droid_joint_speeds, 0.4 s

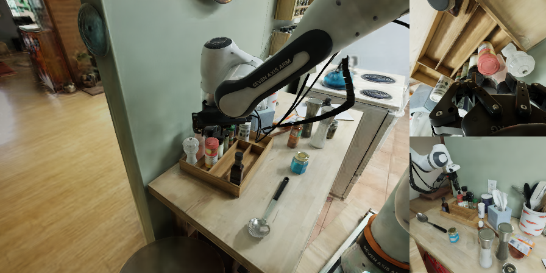R joints 6 -1 10 -130 -19 141 59, 552 125 162, 23 -15 -96, 51 86 -1, 66. Camera 40 527 592, 67 -48 -56, -58 -81 0

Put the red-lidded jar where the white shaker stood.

[-0.01, 0.10, 0.00, -0.03, -0.08, 0.12, 0.08, 0.25]
